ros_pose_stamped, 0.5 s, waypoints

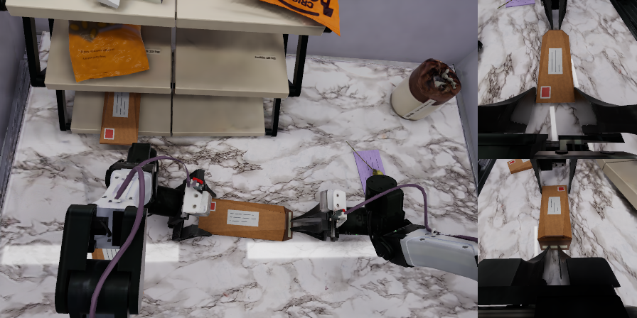R 312 -50 20, 9 94 -33, 99 -10 0, 14. L 331 143 18, -11 -94 -33, -99 11 0, 80. Camera 144 210 858, 35 -15 -92, -3 -99 15
right_pose: {position: {x: 0.3116, y: -0.0501, z: 0.0196}, orientation: {x: -0.606, y: -0.545, z: -0.429, w: 0.390}}
right_gripper: {position: 0.0142}
left_pose: {position: {x: 0.3308, y: 0.1429, z: 0.0181}, orientation: {x: 0.542, y: -0.608, z: 0.386, w: 0.433}}
left_gripper: {position: 0.0795}

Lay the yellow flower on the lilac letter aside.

right_pose: {position: {x: 0.3019, y: -0.1108, z: 0.0684}, orientation: {x: -0.628, y: -0.574, z: -0.389, w: 0.354}}
right_gripper: {position: 0.0478}
left_pose: {position: {x: 0.3318, y: 0.1445, z: 0.0184}, orientation: {x: 0.548, y: -0.616, z: 0.378, w: 0.421}}
left_gripper: {position: 0.0667}
